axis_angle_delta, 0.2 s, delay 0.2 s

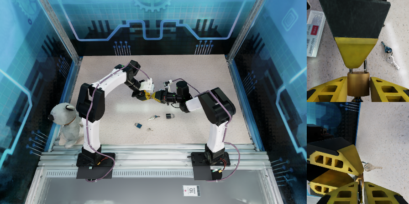R 336 -3 110, 20 96 -21, 13 -24 -96, 3. L 337 31 112, -14 -60 -79, -98 20 2, 24. Camera -190 -7 946, 51 0 -86, -1 -100 -1

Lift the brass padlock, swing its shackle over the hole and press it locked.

right position: -0.1 1.1 -1.2; rotation: 0.06 0.97 -0.24 8.3; gripper: 0.0
left position: 0.1 -0.9 -0.6; rotation: -0.51 0.31 -0.80 1.3; gripper: 0.0
